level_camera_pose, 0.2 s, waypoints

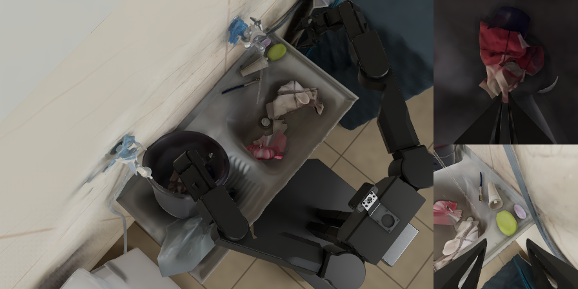R 328 1295 672, -71 69 -14, -20 0 98, 68. L -123 1298 98, -22 94 -24, 57 -8 -82, 8. Camera 1615, -1 99 17, 100 1 0
R582824418429569486480500598068 L469825274478594476557492418008

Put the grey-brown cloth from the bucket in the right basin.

R582824418429569486480500598070 L468824274478594474558492419000
